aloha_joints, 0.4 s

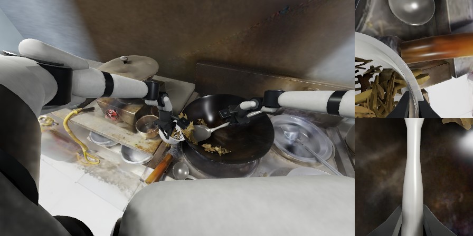R joints -53 52 -71 -84 -2 -1 -48, 508 -210 145, 10 29 -95, 95 24 18, 15. L joints -74 29 -93 -78 11 0 -73, 422 103 175, -39 -1 -92, -75 58 31, 6. Torso joints 689. Base. Camera 65 55 678, 68 0 -73, -3 -100 -3
[-1.298, 0.506, -1.626, -1.354, 0.188, -0.004, -1.275, 0.07, -0.925, 0.911, -1.231, -1.467, -0.036, -0.013, -0.834, 0.17, 0.689, 0.000, 0.000, 0.000]

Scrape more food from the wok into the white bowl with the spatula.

[-1.307, 0.521, -1.650, -1.423, 0.226, 0.047, -1.270, 0.00, -0.921, 0.911, -1.229, -1.466, -0.035, -0.013, -0.836, 0.00, 0.689, 0.000, 0.000, 0.000]
